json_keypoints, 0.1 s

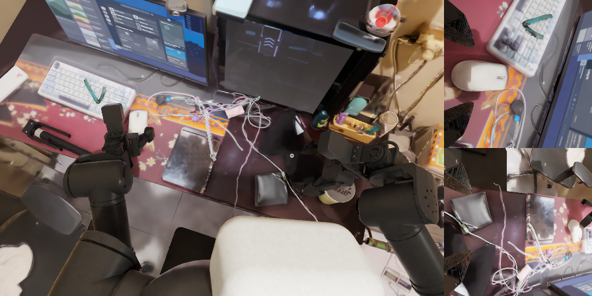R 375 -56 197, 1 57 -82, 100 0 0, 84. L 383 443 73, 58 27 -77, 41 -91 -1, 82. Camera 104 65 1052, 30 9 -95, 30 -95 0
{"right": {"points": [374.0, -124.8, 294.9, 322.7, -55.9, 196.3, 426.6, -56.2, 196.7]}, "left": {"points": [313.2, 411.3, 165.4, 404.2, 396.6, 73.1, 362.4, 490.0, 73.8]}}

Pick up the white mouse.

{"right": {"points": [374.0, -124.7, 294.9, 322.4, -55.9, 196.3, 426.8, -56.2, 196.7]}, "left": {"points": [311.8, 407.1, 164.5, 402.4, 391.3, 72.0, 361.7, 485.0, 72.5]}}
